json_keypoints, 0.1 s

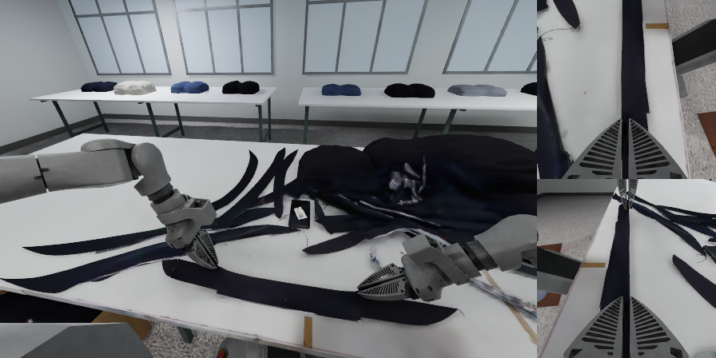R 94 -210 49, 12 73 -67, 99 -17 0, 8. L 165 197 73, -6 -34 -94, -98 18 0, 7. Base. Camera -235 27 593, 85 1 -52, 0 -100 -2
{"right": {"points": [79.1, -297.7, 129.2, 79.9, -207.3, 49.0, 107.3, -211.9, 48.9]}, "left": {"points": [172.4, 237.4, 186.1, 152.1, 199.1, 73.4, 178.7, 194.2, 73.5]}, "base": [0.0, 0.0, 0.000]}

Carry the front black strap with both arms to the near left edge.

{"right": {"points": [77.4, -272.2, 127.5, 82.0, -182.4, 47.4, 101.7, -185.8, 47.3]}, "left": {"points": [169.0, 262.4, 186.3, 152.4, 223.1, 73.7, 172.1, 219.5, 73.8]}, "base": [-0.1, -0.1, -0.001]}
